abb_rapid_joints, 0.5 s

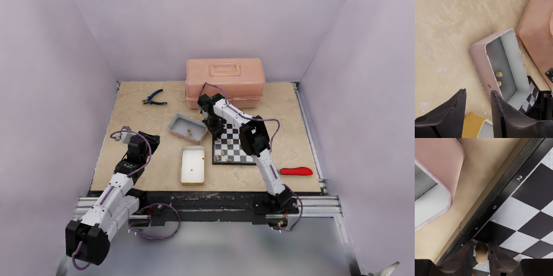R joints 36 140 123 -74 1 7, 351 -47 29, -2 -2 -100, 49 -87 1, 15. L joints -14 43 24 -10 -16 -62, 280 247 137, 87 5 -49, 43 -57 70, 28. Camera -161 12 962, 48 -1 -88, -1 -100 1
T_ROB_R: MoveAbsJ [35.9,139.9,123.3,-73.9,1.1,6.7], vmax, fine, tool0;
T_ROB_R: g_MoveTo 15.3;
T_ROB_L: MoveAbsJ [-14.0,42.7,23.6,-10.4,-15.8,-62.2], vmax, fine, tool0;
T_ROB_L: g_MoveTo 27.7;

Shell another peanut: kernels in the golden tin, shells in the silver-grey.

T_ROB_R: MoveAbsJ [35.9,139.9,123.3,-73.9,1.1,6.8], vmax, fine, tool0;
T_ROB_R: g_MoveTo 11.3;
T_ROB_L: g_MoveTo 28.3;
